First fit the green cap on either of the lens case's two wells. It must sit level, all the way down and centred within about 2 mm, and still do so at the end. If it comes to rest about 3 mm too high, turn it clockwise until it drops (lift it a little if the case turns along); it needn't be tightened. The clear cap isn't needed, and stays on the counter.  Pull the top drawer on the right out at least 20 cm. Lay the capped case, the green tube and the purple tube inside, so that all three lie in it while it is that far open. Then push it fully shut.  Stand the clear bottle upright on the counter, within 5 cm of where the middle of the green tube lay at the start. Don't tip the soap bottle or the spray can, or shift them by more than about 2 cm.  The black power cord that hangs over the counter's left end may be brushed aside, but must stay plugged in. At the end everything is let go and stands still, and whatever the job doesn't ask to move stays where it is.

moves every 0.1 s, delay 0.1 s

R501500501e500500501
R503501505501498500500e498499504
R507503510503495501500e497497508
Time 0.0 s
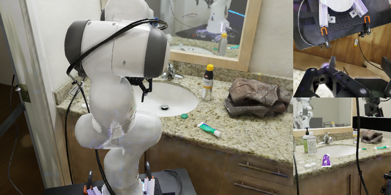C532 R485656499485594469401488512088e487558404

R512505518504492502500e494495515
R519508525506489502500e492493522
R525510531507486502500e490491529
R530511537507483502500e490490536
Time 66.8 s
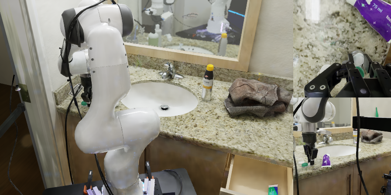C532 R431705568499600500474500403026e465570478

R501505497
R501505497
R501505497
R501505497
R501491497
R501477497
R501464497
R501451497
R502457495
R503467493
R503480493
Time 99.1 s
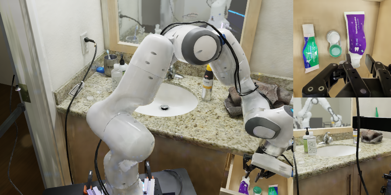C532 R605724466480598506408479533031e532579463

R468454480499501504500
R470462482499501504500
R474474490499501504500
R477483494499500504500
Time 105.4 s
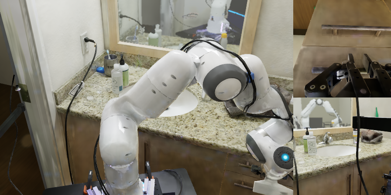C532 R625734478517583554405499532026e547588440

R505494493501503498500
R499488481
R487474478499501499505
R476462476497500499505
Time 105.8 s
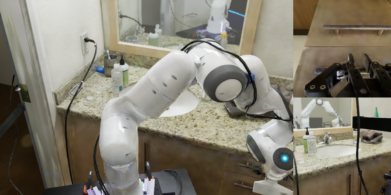C532 R627733477519582554406499535026e547587440

R458449482491499503517
R444439489485499506513
R449450493486499506519
R444450495482499507510
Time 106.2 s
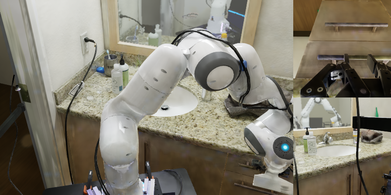C532 R624724475519584550406500535042e541580440

R439452493479500508508
R435449490476500509500
R433444492476501509500
R445456490483502506500
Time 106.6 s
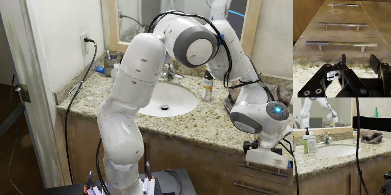C532 R612708479511594532406500533052e524567445

R447458489488502505500
R449461485491502506500
R458473482493501506500
R467484482495501505500
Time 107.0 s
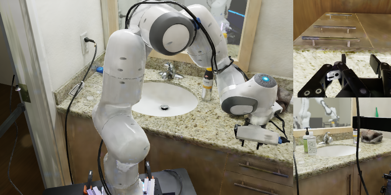C532 R603696481510597520406502534052e510560444

R473495482497501504500
R478502482497500504500
R480505483497500504500
R481505485497500504500
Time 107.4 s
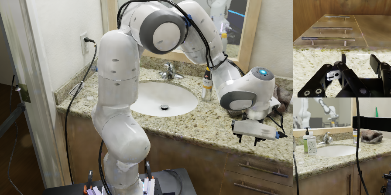C532 R599691480509598518406502535052e504557441

R484502488498500503500
R489499493
R494497497
R498498499
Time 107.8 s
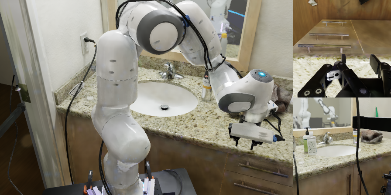C532 R595692477506599516406500535052e503557440

R500499501
hold
R502501501
R502502500
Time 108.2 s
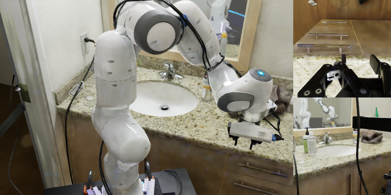C532 R595691477506598516406500535052e502556439

R502502500
R502502500
R502502500
R502502500
R502502500
R502501505e503501502
R502498519500499501500e504502506
R501494541500498501500e506503511
R498489568499496502500e508505519
R493485594499495504500e510507526
R484482615498494505500e511509534
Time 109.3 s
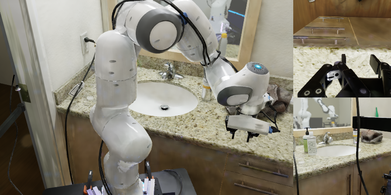C532 R593689488504599517405499533052e501557442

R472480631497493505500e511511541
R456479643496493505500e508513547
R466487603497495503500e507511537
R453486606496495503500e504513540
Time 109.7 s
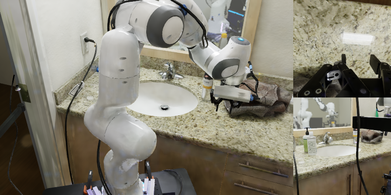C532 R583682521499599515404495527052e502558450

R435484610495495503500e499515543
R449486586495496502500e499512535
R425482599495495502500e493515540
R404480601494495501500e486517544
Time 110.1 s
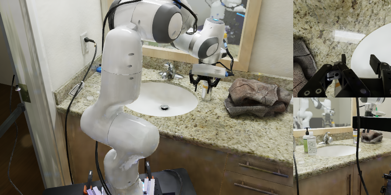C532 R564676553496599512402494521052e500561459

R425486577495497501500e490514535
R405483581495497500500e483516538
R390482577495497499500e478518539
R417487558496498499500e483516532
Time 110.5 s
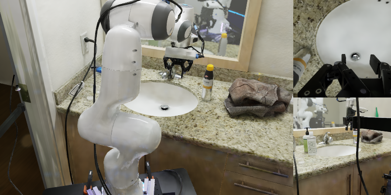C532 R536670577495600507402494517052e495563468

R400485557496497498500e477517533
R392484550496498498500e474518532
R380481546496498498500e469520531
R377482538497498498500e467520529
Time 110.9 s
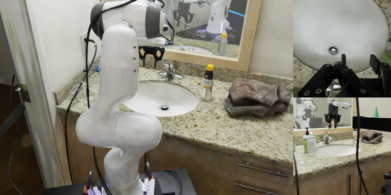C532 R499664594497600503401497514052e486567476

R391485529497498497500e470519525
R417490520498499498500e476517521
R448494515e485514517
R476499511e493511514
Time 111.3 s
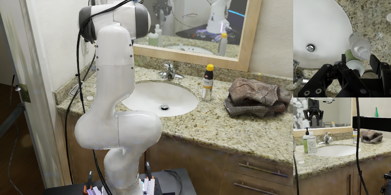C532 R468658600500600501401500512052e477570481

R493501509
R500502507
R500502506
R499502505
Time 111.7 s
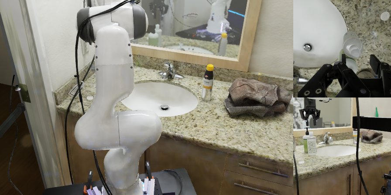C532 R462657601500600501401500513052e475571482

R498502505
R498502505
R498502504
R498501502
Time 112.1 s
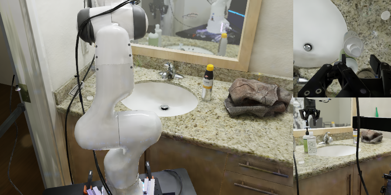C532 R462658602500600500401500513052e475572483

R498500501
R498499499
R498499499
hold
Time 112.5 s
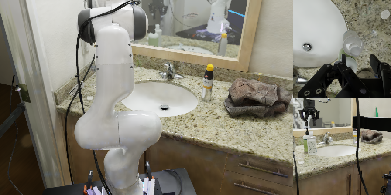C532 R462658603500600500401500513052e475573484

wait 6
R500515499
R500530500
R500535501
R500536503
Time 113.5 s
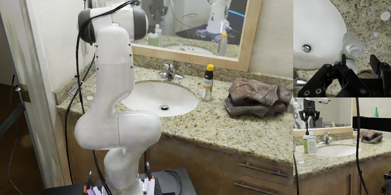C532 R462661602500600499401500513052e475573485

R500533505
R499529505
R499526504
R499519504
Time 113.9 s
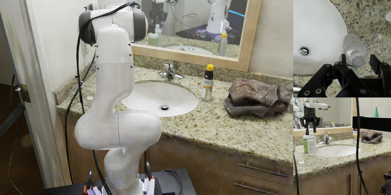C532 R462670602500600497401500513052e475576487

R499512504
R499506504503499500460
R499504504503499500460
R499503503503499500460
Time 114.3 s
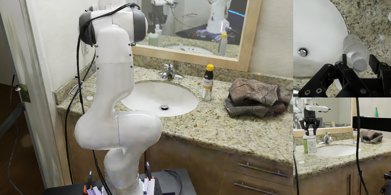C532 R462673602500600497401500513045e475576488

R500503503503500500461
R500503502502500500470
R500503501502500500473
R500503500501500500473
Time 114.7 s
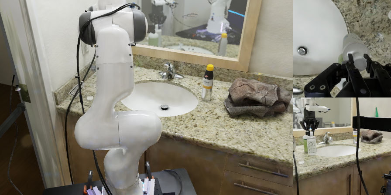C532 R462673603500600499401500512027e475576488

R500503498501500500473
R500503498
R500503498
R500503498
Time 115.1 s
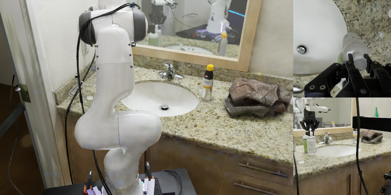C532 R461674604500600501401500512027e475576487

R500503498
R500489498
R500475498
R500462499
R500448499
